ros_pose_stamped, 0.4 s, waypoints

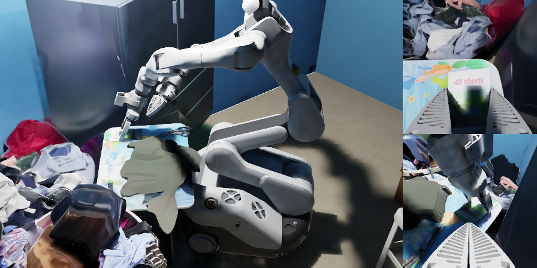R 497 -86 75, 47 67 -57, 82 -57 0, 0. L 611 13 17, 41 8 -91, 19 -98 0, 92. Base. Camera -26 1771 1263, 12 -82 -56, -99 -14 0
right_pose: {position: {x: 0.4974, y: -0.0861, z: 0.0745}, orientation: {x: -0.785, y: -0.412, z: -0.409, w: 0.215}}
right_gripper: {position: 0.0000}
left_pose: {position: {x: 0.6108, y: 0.0126, z: 0.0172}, orientation: {x: -0.972, y: -0.095, z: -0.215, w: 0.021}}
left_gripper: {position: 0.0919}
base: {forward: 0.0000, left: 0.0000, turn_left: 0.000}

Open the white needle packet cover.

right_pose: {position: {x: 0.4990, y: -0.0841, z: 0.0745}, orientation: {x: -0.785, y: -0.412, z: -0.411, w: 0.215}}
left_pose: {position: {x: 0.6105, y: 0.0149, z: 0.0217}, orientation: {x: -0.970, y: -0.103, z: -0.219, w: -0.017}}
left_gripper: {position: 0.0876}
